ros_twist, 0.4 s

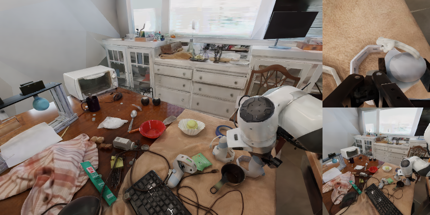R 301 -62 91, -26 -47 -84, -87 49 0, 43. Camera 433 452 555, 45 -73 -52, -85 -52 -1

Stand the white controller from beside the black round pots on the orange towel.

twist: {linear: {x: 0.001, y: -0.001, z: -0.002}, angular: {x: 0.00, y: 0.00, z: 0.00}}
gripper: {position: 0.003}
